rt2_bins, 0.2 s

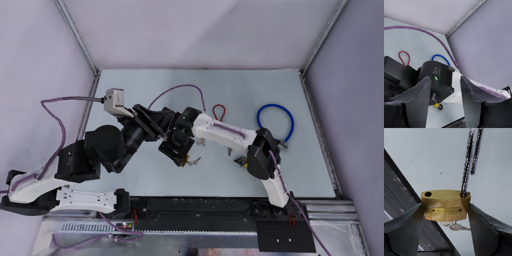R 181 77 112, -6 28 -96, 89 -42 -18, 57. L 160 106 451, 90 -43 -5, -30 -70 65, 36. Camera -186 26 966, 51 1 -86, 1 -100 0

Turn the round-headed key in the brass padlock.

0 127 135 104 107 121 141 208 128 128 128 128 128 128 149
